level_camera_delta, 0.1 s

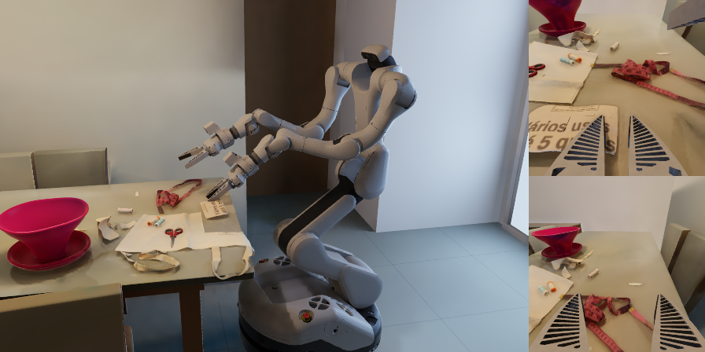R -350 666 2003, -84 42 -34, -36 3 93, 119. L -227 789 1892, -76 62 -20, -26 0 97, 41. Base. Camera 813, 0 34 94, 100 0 0

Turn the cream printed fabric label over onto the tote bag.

R500500500 L501502500500500499501 B500500500
